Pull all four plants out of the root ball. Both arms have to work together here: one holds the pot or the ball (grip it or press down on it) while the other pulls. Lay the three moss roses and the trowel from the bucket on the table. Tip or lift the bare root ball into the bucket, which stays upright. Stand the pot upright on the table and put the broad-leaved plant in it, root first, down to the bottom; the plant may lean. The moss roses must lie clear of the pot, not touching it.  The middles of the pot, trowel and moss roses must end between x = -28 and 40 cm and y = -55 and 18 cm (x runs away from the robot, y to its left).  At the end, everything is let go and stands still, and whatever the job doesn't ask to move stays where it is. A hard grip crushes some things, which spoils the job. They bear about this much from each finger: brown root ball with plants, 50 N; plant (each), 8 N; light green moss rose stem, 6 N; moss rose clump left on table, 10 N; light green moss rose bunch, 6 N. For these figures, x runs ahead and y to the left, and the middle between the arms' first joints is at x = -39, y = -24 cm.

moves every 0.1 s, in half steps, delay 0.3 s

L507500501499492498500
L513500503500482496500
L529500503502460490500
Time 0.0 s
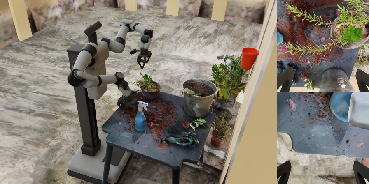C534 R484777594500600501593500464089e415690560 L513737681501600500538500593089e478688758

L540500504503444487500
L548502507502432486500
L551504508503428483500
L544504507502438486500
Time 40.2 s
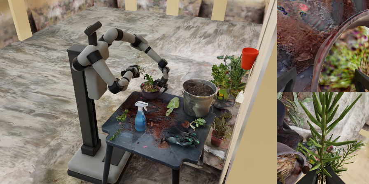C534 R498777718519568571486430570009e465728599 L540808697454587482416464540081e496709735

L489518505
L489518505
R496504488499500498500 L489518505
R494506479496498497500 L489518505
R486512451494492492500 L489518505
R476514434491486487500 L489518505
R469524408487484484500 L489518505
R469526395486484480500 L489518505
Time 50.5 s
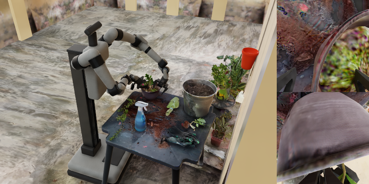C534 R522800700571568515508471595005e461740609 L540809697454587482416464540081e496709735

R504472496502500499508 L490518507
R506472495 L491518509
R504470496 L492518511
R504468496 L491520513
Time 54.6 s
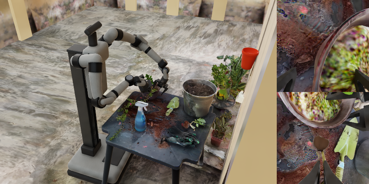C534 R525789668539582541587452511006e437752590 L540808696454587482416464541081e496710735

R495606498508508507500 L492518511
R501578506505504502500 L490518512
R502560508 L492518511
R504540507 L492518511
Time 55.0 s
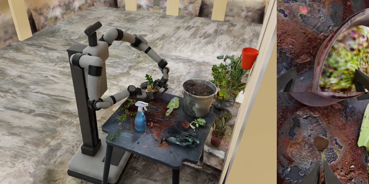C534 R525810662535582546593463495006e431758593 L540808696454587482416464541081e496710735

R504528504 L492518511
R504512504502502499526 L492518511
R504504504502502499526 L492518511
R502504504502500499516e504498500 L490518512
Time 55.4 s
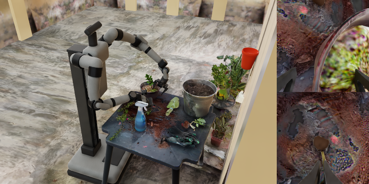C534 R524821662535581546593464494006e430760597 L540808696454587482416464541081e496710735

R502504504e504498498 L492518511
R501504502 L492518511
L493518513
L491518513
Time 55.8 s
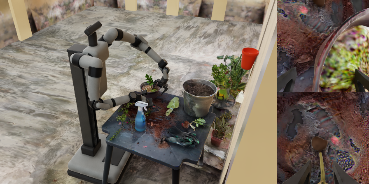C534 R525822662535581547593464493031e430761597 L540808696454587482416464541081e496710735

L492518511
L492518511
L492518511
L492518511
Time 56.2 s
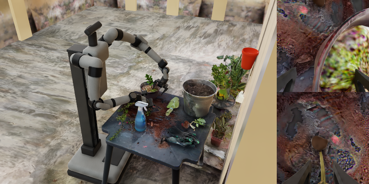C534 R525822662535581547593464493031e430760597 L540808696454587482416464541081e496710735

L492518511
L492518511
L492518511
L492518511
L492518511
L492518511
L493518513
L490518512
L492518511
R495492494 L492518511
R492482488 L492518511
R486454480 L492518511
R477442467 L492518511
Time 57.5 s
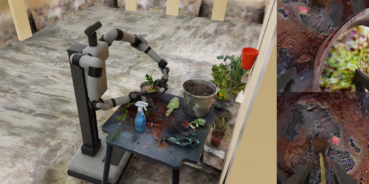C534 R525822663536581547593463493031e430760597 L540808696454587482416464541081e496710735

R476422479493498499500 L492518511
R479410493488494495500 L490518512
R482402518478486487512 L492518511
R486406525468482480512 L492518511
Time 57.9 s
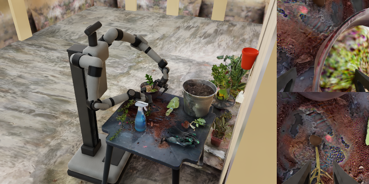C534 R523811660537580548592462493031e429758592 L540808696454587482416464541081e496710735

R483408538466478477507 L492518511
R489408539465478475500e570442487 L490518512
R489408546462478474500e584436498 L492518511
R492406551461476471500 L492518511
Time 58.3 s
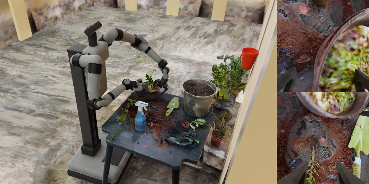C534 R518794665540583538588453510042e433751587 L540808696454587482416464541081e496710735

R492416555461474468500 L490518512
R489428559460474469500 L492518511
R488448555456474471500 L492518511
R487452563457474468500 L493518513
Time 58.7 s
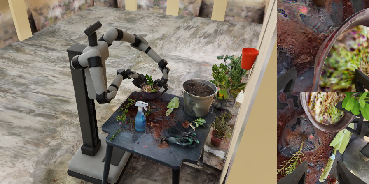C534 R514777675550583523574445539042e448739587 L540808696454587482416464541081e496710735

R485464564457472468500e579420577 L491518513
R482474567455472469500e571418587 L490518512
R493484562458474470500 L492518511
R499496561463476472500 L492518511
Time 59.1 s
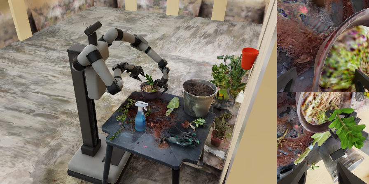C534 R510768687565576509551448568042e463727598 L540808696454587482416464541081e496710735

R516514541474484480500 L492518511
R531524527485490488500e513484543 L492518511
R530522514493496495500e508486525 L492518511
R520516504 L492518511
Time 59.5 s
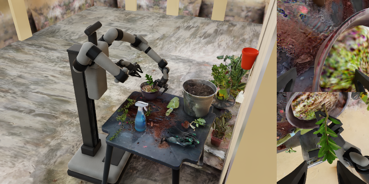C534 R509768699578563502528463589042e473716613 L540808696454587482416464541081e496710735

R507502505 L491518513
L492518511
L492518511
L492518511
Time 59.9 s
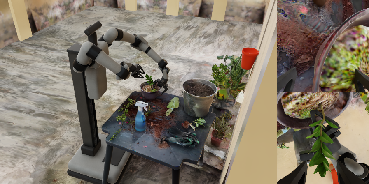C534 R514771701581559501523467592042e475715618 L540808696454587482416464541081e496710735

L492518511
L492518511
L492518511
L492518511
L492518511
L492518511
L492518511
L492518511
L492518511
R509506500 L492518511
R515512499 L492518511
R526520498498498501500 L492518511
R532524497 L492518511
R536524495e501500506 L492518511
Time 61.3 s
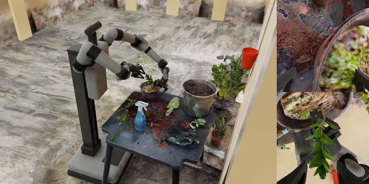C534 R514772701580560501524467591042e475715618 L540808696454587482416464541081e496710735

R531526495e502498508 L492518511
R529518499 L490518512
R521516503 L492518511
R518516500 L492518511
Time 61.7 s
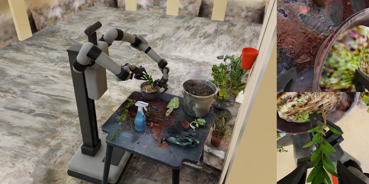C534 R521777701579561501524468591042e474717618 L540808696454587482416464541081e496710735

R516512501 L490518512
R510504502499498498481 L492518511
R503502501499498498481 L492518511
R501500502500498500490 L492518511
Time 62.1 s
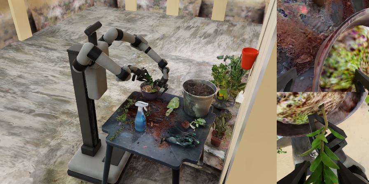C534 R525780701580560501524468592042e474718619 L540808696454587482416464541081e496710735

L492518511
L490518512
L492518511
L492518511
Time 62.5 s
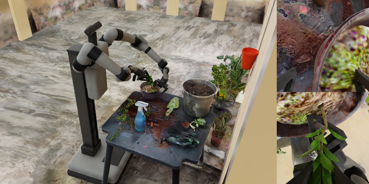C534 R525780701580560501524468592025e474718620 L540808696454587482416464540081e496710735

L492518511
L492518511
L492518511
L492518511
L492518511
L492518511
L492518511
L492518511
L492518511
L492518511
L492518511
L492518511
R500494500 L492518511
R500488500 L492518511
R501482497 L492518511
R500476500 L492518511
R501472502 L492518511
R502470504 L491518513
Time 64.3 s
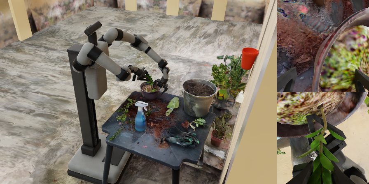C534 R525780701579561501523468592025e474718619 L540808697454587482416464541081e496710735

R504466504 L491518513
R505464506 L491518513
R505456506 L491520513
R503460501 L490518512
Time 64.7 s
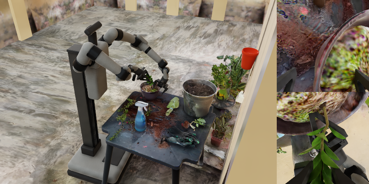C534 R525779700578562501523470592025e475716618 L540808696454587482416464541081e496710735

R494460492 L491518513
R490450489e506452495 L490518512
R494460487e505454497 L492518511
R496472488 L492518511
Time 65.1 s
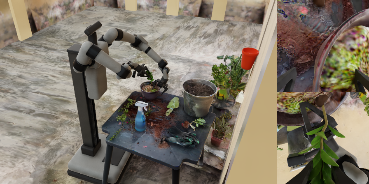C534 R525770702579561503522467592025e475712618 L540808696454587482416464541081e496710735

R499490489 L492518511
R499500489 L491518513
R501500493 L491518513
R501500493 L490518512
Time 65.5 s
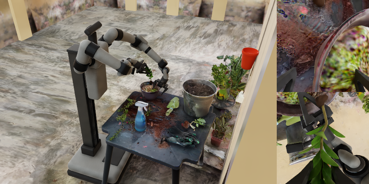C534 R523764702580560503521467592025e476706617 L540808696454587482416464541081e496710735

R501502493 L492518511
R501500493 L492518511
R502500495 L490518512
R500500496 L491518513
L492518511
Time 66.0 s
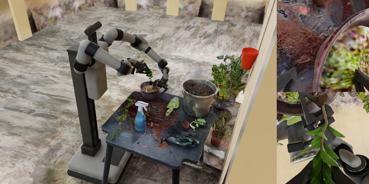C534 R523763701580560503522467592025e476705617 L540808696454587482416464541081e496710735

L492518511
L491518513
L491518513
L492518511
R495492494 L492518511
R487484487 L491518513
R472472467499500503500 L493508513
R460464448496498506500 L492498511
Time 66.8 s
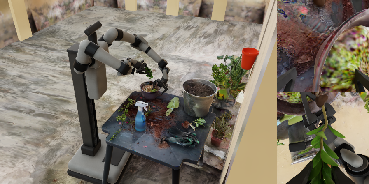C534 R523763700580561502522468592025e476705616 L540808696454587482416464541081e496710735

R457482423495494516500e476440425 L494468505
R459504406492492524500e460444408 L496440504
R463518395491490527500 L507418501501496502500
R463520400495490530500 L514408497
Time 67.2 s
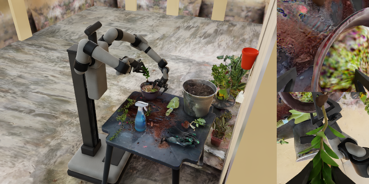C534 R515758693576565503522469592025e474699608 L539808697454587483416464540081e496708736

R461522405495492530500 L516428501496488496460
R465520408494492528500 L513448504493480495460
R469516426497492524500 L514472515488468495460
R476514438496496520500 L517478516485462492480
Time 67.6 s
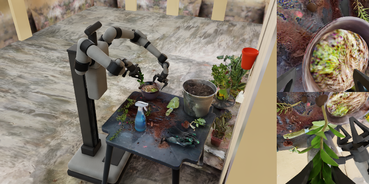C534 R506762674561579504521479596025e464690590 L539794697454587482415463538073e494700739

R484508463497496513500e471472483 L519488520484458490500
R489504479499496507500e484476495 L516496519485456492500
R495502491 L516508519483456493500
R496506496 L517512516483458493500
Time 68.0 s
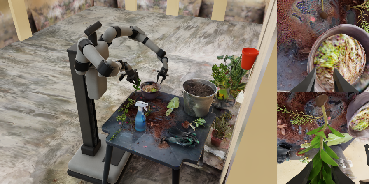C534 R500765660547588503520486597025e453685579 L543789699464586464407470521025e490695744

R496504502 L514516515486464494500
R496504502 L512514510487470493500
R496504502 L508508503491482496500
R497504504e502488508 L504506500494490496500
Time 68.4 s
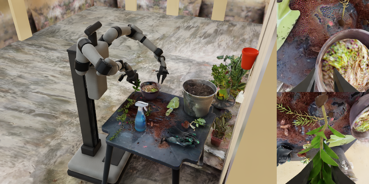C534 R500765658546589503519487597025e451682578 L546791703483583447403476494025e485694749

R498504501e502488508 L505500497495494498500
L504496498
L504494498
L504494498
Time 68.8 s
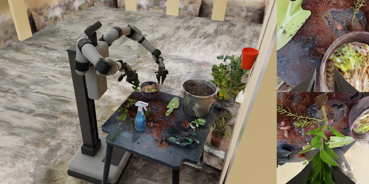C534 R499765658545589504518487597025e451681578 L547794704492581441404478483025e484695750

L504492498
L504492498
L504494498
L503496496
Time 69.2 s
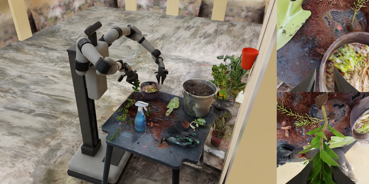C534 R499766658545589503518487597025e451681578 L547794704492580441404478483025e484696750

L501498497
hold
L501512497
L502524495499502498500
L496542496
L491554496
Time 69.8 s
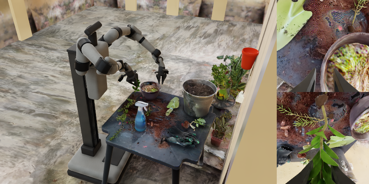C534 R499766658545589504518487597025e451680579 L548793704493580440404478482025e484696750

L490546498
L493534499
L498518501502502499475
L499510503504502498475
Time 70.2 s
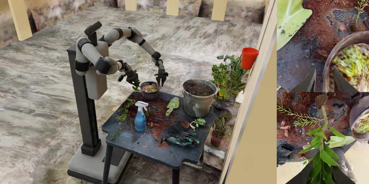C534 R499766658545589504518487597025e451680579 L547800703493579439404478483025e485700749

L501504502502502499488
L501504502502500499494
L500504500502500499495
L501504502502500499495
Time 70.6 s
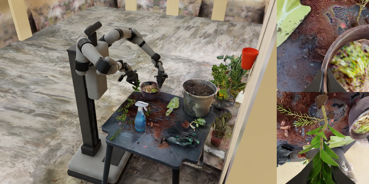C534 R499766658545589504518487597025e451680579 L547802703493579440404478483006e486702749

L500504500
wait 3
L500490500
L502478499
L504448500
L505422497499502498495
L516390496501504493495
L523372488499504489495
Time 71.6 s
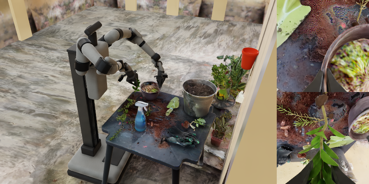C534 R499766658545589504518487597025e451680579 L546802703493580441404479483005e485700749

L524360481500504487495
L523358484502506486495
L532358479504508482495
L541362475507508479495
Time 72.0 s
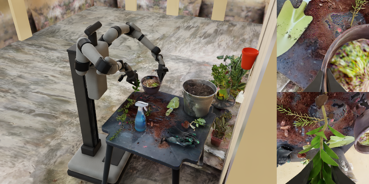C534 R499766658545589504518487597025e451680579 L549784702496583444402485485005e481689751

L554368464507510474495
L559376457509512473495
L570392451511514472495
L571402437510516470495
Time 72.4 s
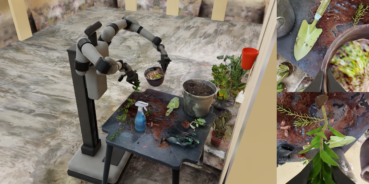C534 R499766658545589504518487597025e451680579 L555760699505585448401499489005e477679752

L578414434511516468495
L585422442512514465495
L587430442512514465495
L587436436513516464495
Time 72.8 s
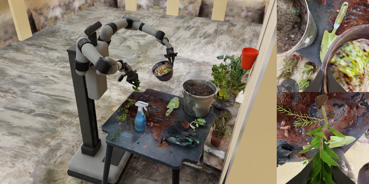C534 R499766658545589504518487597025e451680579 L569743689518587455402520499005e481677748

L585446433512516462495
L581450430511518461495
L577458434513518460495
L577464439513516460495
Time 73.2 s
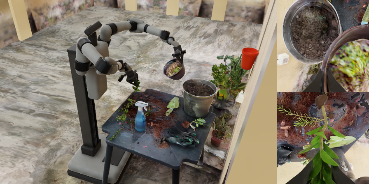C534 R499766658545589504518487597025e451680579 L587734680535586463410542511005e490680740

L575474440513516460495
L572482439515518459495
L570484438514518457495
L569482436512516458495
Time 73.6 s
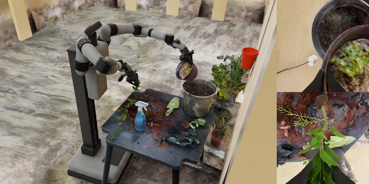C534 R499766658545589504518487597025e451680579 L603730668554578467426562527005e498685729

L570480438514516457495
L567482437514516457495
L550488443511514456495
L533496450508512458495
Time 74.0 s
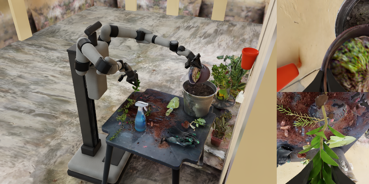C534 R499766658545589504518487597025e451680579 L618731658571564469451576543005e504692716

L519498461505508462495
L512496474503504465495
L505494488503502465495
L500496496503500465495
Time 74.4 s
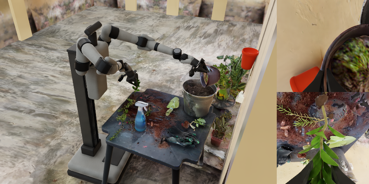C534 R499766658545589504518487597025e451680579 L627734648583544466479582554005e507698703

L494500496503500465495
L490498494501502466495
L487496493499502467495
L485494492499500467495
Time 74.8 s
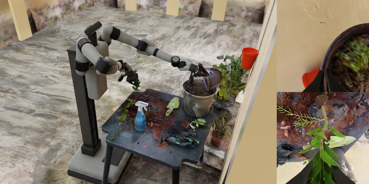C534 R499766658545589504518487597025e451680579 L627738647591526466498583556005e507705700

L488490495501500475495
L494490496500500482495
L501484502499498489495e499514503
L501490502e499510507
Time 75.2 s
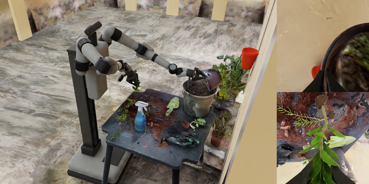C534 R499766658545589504518487597025e451680579 L624742646594508465514581557005e506712700

L500502504
L505508515
L505506515
L504506512
